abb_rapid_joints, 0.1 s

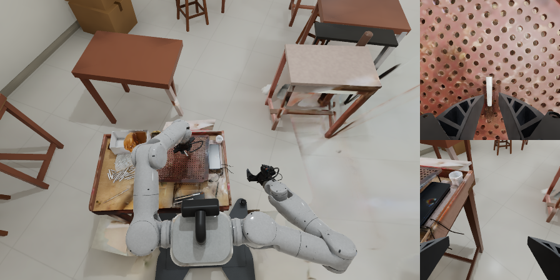R joints -7 21 -30 -132 73 8 -11, 356 -309 145, 78 22 -59, 26 -97 -2, 89. L joints 159 90 -111 -64 134 21 46, 506 99 93, 0 0 -100, 61 -80 0, 27. Camera -82 -21 1334, 47 -2 -88, -4 -100 1
T_ROB_R: MoveAbsJ [-7.3,20.7,-30.5,-132.4,72.9,7.7,-11.5], vmax, fine, tool0;
T_ROB_R: g_MoveTo 89.3;
T_ROB_L: MoveAbsJ [159.4,90.5,-110.8,-64.2,134.4,21.0,46.2], vmax, fine, tool0;
T_ROB_L: g_MoveTo 27.3;

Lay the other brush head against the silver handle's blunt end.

T_ROB_L: MoveAbsJ [159.5,90.5,-110.6,-64.2,134.5,21.2,46.3], vmax, fine, tool0;
T_ROB_L: g_MoveTo 28.0;
